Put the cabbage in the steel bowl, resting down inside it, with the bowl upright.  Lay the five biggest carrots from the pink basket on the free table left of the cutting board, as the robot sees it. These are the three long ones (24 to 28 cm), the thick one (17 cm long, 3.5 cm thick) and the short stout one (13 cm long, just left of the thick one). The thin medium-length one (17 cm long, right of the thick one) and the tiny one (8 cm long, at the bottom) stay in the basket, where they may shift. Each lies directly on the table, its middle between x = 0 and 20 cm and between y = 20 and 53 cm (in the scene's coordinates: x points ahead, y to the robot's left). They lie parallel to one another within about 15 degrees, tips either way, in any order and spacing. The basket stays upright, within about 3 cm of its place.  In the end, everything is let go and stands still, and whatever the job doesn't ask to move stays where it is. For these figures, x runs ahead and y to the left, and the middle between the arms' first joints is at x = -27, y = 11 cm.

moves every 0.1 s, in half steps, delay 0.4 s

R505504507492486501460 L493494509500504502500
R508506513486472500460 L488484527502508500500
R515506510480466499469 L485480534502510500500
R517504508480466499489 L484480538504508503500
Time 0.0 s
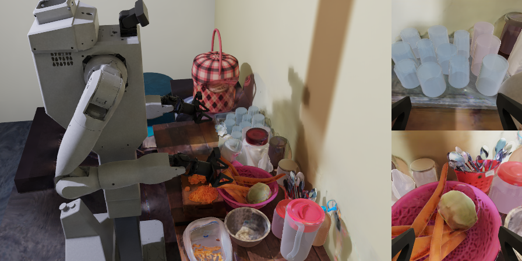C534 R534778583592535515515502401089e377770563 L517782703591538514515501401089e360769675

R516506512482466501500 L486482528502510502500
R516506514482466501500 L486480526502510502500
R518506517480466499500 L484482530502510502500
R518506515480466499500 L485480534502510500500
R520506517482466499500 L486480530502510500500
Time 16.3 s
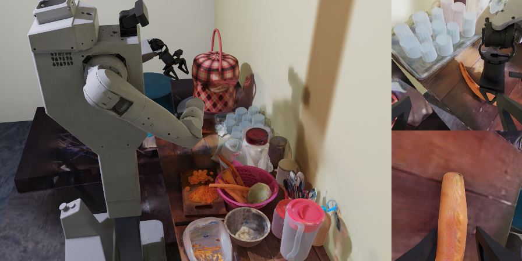C534 R474820724455586524456455578041e486747605 L481754756565558451440499420089e350744736

R544422474
R556414445500506498490
R571434415499510492490
R556462405497510493495
R539476413496508497500
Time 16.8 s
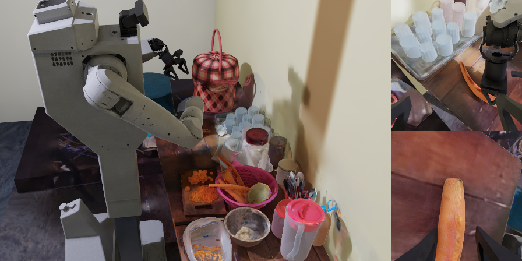C534 R473815723453585524456454577041e487747603 L481754756565558451440499420089e350744736

R529476425496506497500
R518482456
R520478458500506498500
R528472447500508498500e525476441
R530468432498506498500e527472427
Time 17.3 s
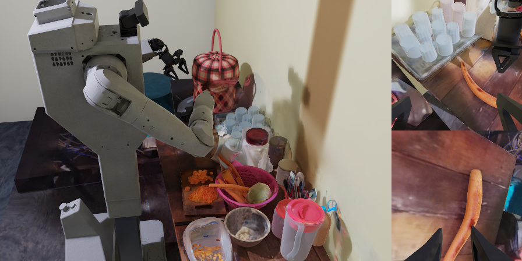C534 R486801706458587527459456580030e498742584 L481754756565558451440499420089e350744736

R536484447497506495500
R527484449496506497500
R522474445498506498500
R523468435500506498500
R525484449498506498500
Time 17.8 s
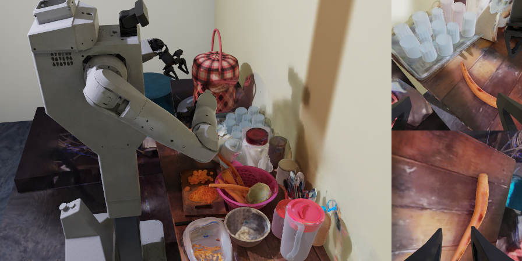C534 R490793695460587529462456581030e502739571 L481754756565558451440499420089e350744736

R534488446496506497500
R527482439496506497500
R526472433498506498500
R527484449498506498500
R530490448498506498500
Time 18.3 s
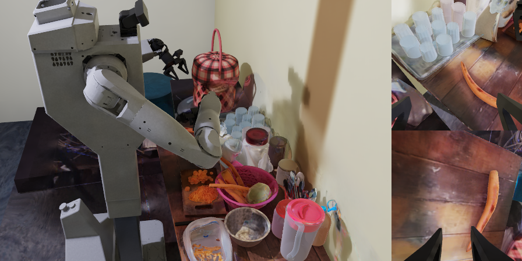C534 R495788683462588530465457583030e504735558 L481754756565558451440499420089e350744736

R525488437498506498500
R524484429498506498500
R526490447498506498500
R528494445498506498500
R523492439498506498500
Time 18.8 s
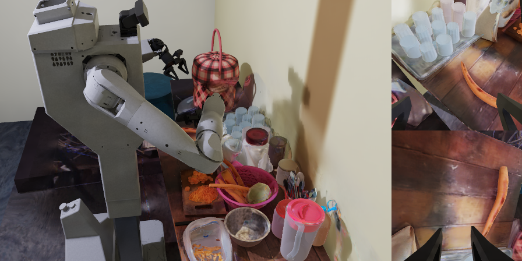C534 R499783671465588531467457584030e504731546 L481754756565558451440499420089e350744736

R525490427498506498500
R526496445498506498500
R526498445498506498500
R523498439498506498500
R527498427498506498500
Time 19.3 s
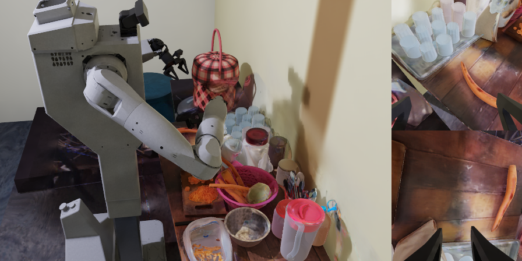C534 R504780657467589532469458586030e502728534 L481754756565558451440499420089e350744736

R524502443498506498500
R524504445498506498500
R521504438500506498500
R525504427498506498500
R525508441496506497500
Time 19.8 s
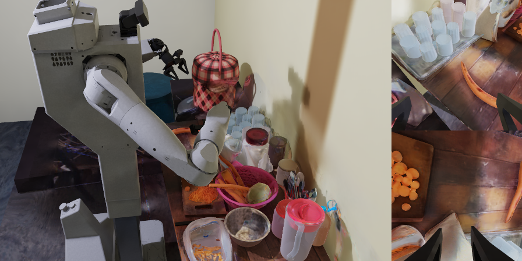C534 R510779643470590533473459587030e498723521 L481754756565558451440499420089e350744736

R520512444498506498500
R521512440498504498500
R523514426498506500500
R520512442496506499500
R520514444498506498500
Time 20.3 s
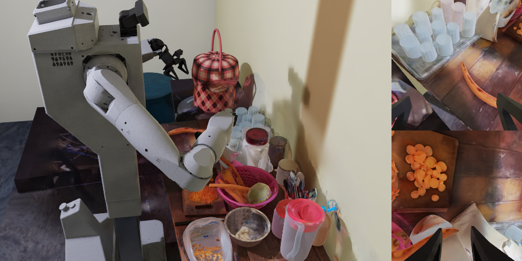C534 R516779630474590534476460588030e493719510 L481754756565558451440499420089e350744736

R521516438498504498500
R523520426498506500500
R519518440496506499500
R520516444498506498500
R521518438498506498500e478474469
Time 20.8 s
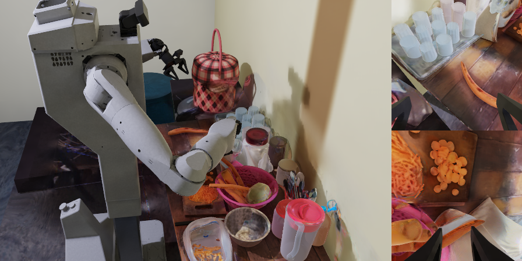C534 R521781618476590535478459589030e487716502 L481754756565558451440499420089e350744736

R520522432498506500500e478472467
R519520438496506499500
R523506453498506498500
R518506460
R513510464498502498500
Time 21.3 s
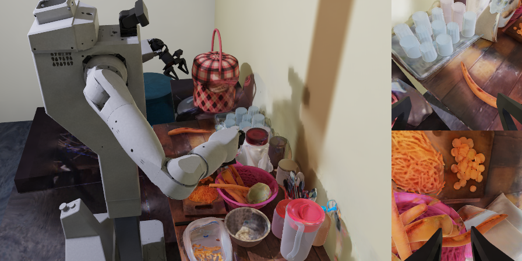C534 R524786605477590536481459589030e482713495 L481754756565558451440499420089e350744736

R513510467
R508508469e496478487
R506510475498504500500e499478490
R510506475
R519494480
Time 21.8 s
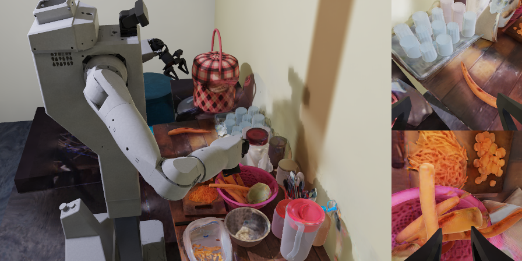C534 R529787595480591536482460590030e478710490 L481754756565558451440499420089e350744736

R515498480
R507504479
R504506484
R501504490e503484496
R501502494e505486497
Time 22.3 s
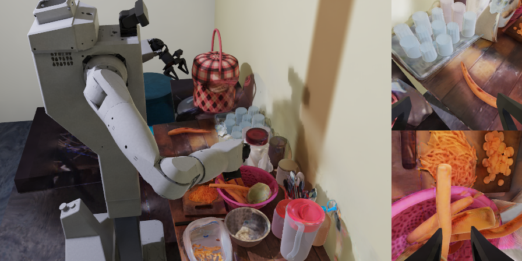C534 R530789590480591536484461590030e477707489 L481754756565558451440499420089e350744736

R507496493
R513492496
R503500494
R501502496
hold
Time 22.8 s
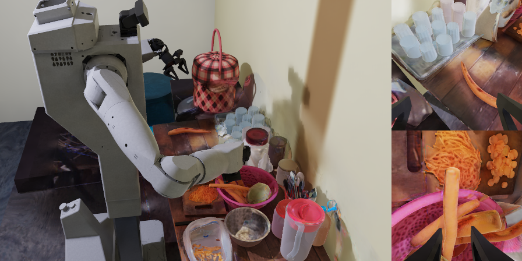C534 R529790589479591536483461590030e477705488 L481754756565558451440499420089e350744736

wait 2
R500520502
R499542506
R495550509
R486552516
R483542518
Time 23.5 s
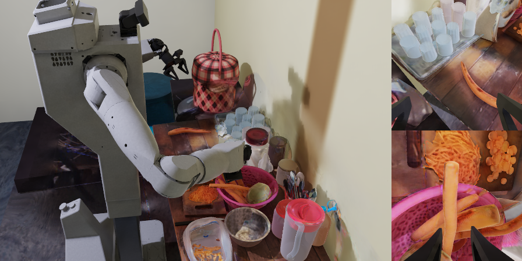C534 R531790588481591536484461591030e477706488 L481754756565558451440499420089e350744736

R490534517
R492528515
R490530515
R490520513
R491510509
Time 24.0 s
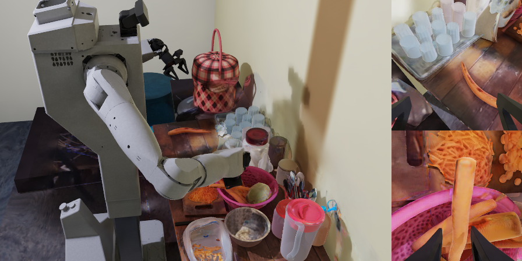C534 R531799589482592535484462591030e478709490 L481754756565558451440499420089e350744736

R495502505502502500470
R497500504502502500470
R496502501500500502484
R495502503500500502484
R498502502500500500484
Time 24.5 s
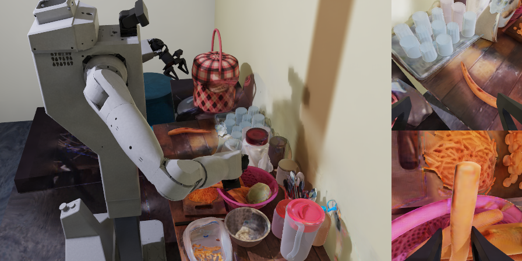C534 R530804591482592535484462591024e479712492 L481754756565558451440499420089e350744736

R494484513
R489466523
R488446531
R489434535
R498414530
R503398525
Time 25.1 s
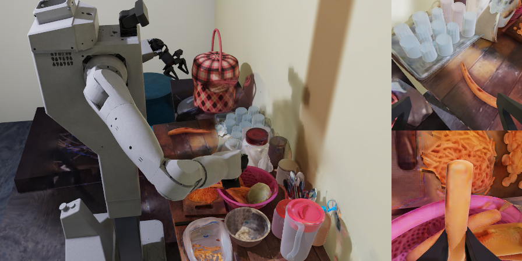C534 R529803592482592534485463592017e479711492 L481754756565558451440499420089e350744736

R507384523
R507384521
R506428513
R508472503
R506496499
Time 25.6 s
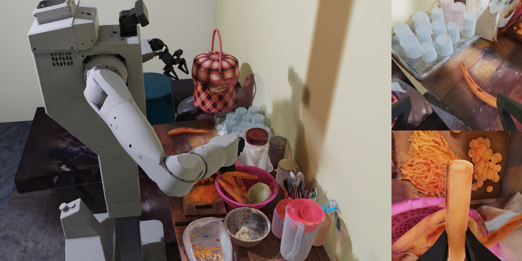C534 R525785599480591535485462591017e481707491 L481754756565558451440499420089e350744736

R499502496
R500500498
hold
hold
hold
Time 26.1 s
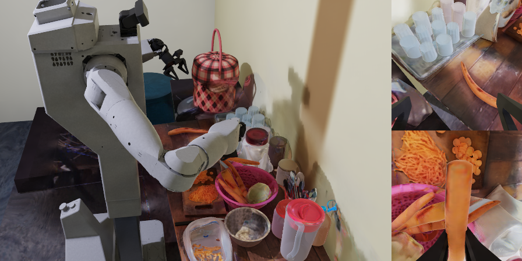C534 R526772602481592536484461591017e483702490 L481754756565558451440499420089e350744736

R486466528501502496490
R468434556501502494490
R452418580503500492490
R461412587502500488490
R462432580501500490490
R464450572501498492490
R465460564501500494490
R478474543e522514527
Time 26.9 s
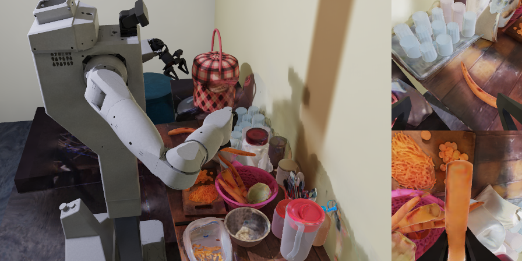C534 R520763611486593535486463592017e485700492 L481754756565558451440499420089e350744736

R477476547503498494490e524518532
R472480557501500492490
R458486567499500494490
R466488552
R473494551501498496490
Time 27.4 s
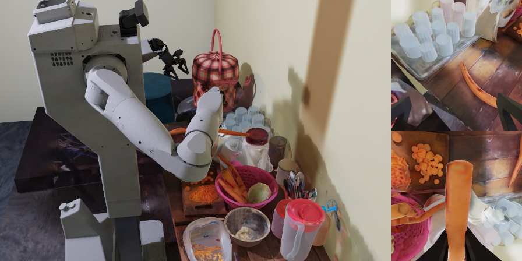C534 R513751626493593536485463592017e494701500 L481754756565558451440499420089e350744736

R472502555499502494490
R464504570499500492490
R468498556503496496490e525528554
R471508550501498496490e517534551
R472522553
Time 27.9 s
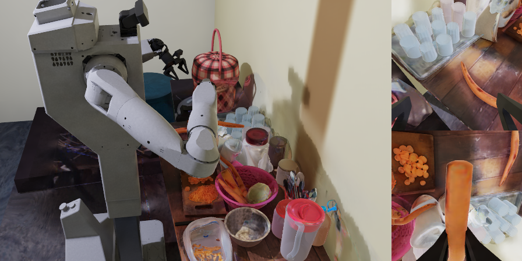C534 R507749637498594535486465593017e500704510 L481754756565558451440499420089e350744736

R462526567501500496490
R468514552
R475518545501498496490
R479530550501500494490
R473540559499502494490
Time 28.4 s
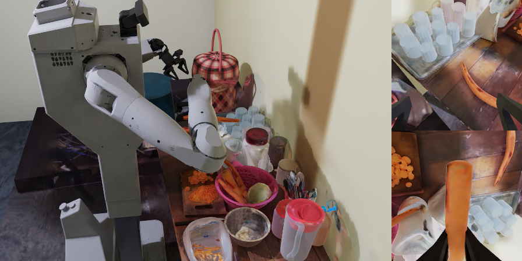C534 R501752650504594534486466593017e506711523 L481754756565558451440499420089e350744736

R469526546
R476526543
R483538546501500496490
R478550553501502494490e490552559
R472528542e488546543
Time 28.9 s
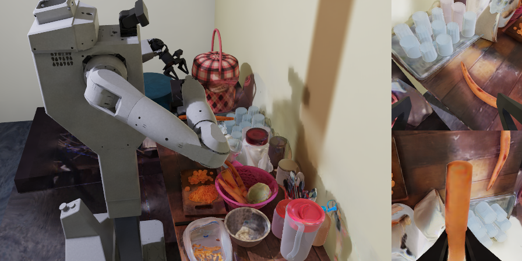C534 R495759662508594535485467593017e509717537 L481754756565558451440499420089e350744736

R468534538500498500490
R478542543
R484548552501502494490
R480528540e478544539
R473534537500498498490e472550538
